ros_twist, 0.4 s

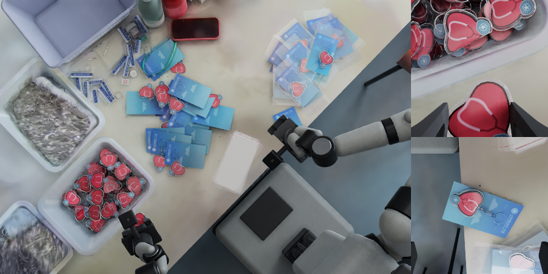R 307 -183 178, 0 -1 -100, 100 0 0, 89. L 454 315 140, 50 -18 -85, -32 -95 1, 45. Camera 424 63 1536, 5 -6 -100, -71 -70 0

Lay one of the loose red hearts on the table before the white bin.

right_twist: {linear: {x: 0.000, y: 0.000, z: 0.000}, angular: {x: 0.00, y: 0.00, z: 0.00}}
right_gripper: {position: 0.090}
left_twist: {linear: {x: -0.192, y: 0.016, z: -0.142}, angular: {x: 0.02, y: -0.01, z: 0.03}}
left_gripper: {position: 0.035}
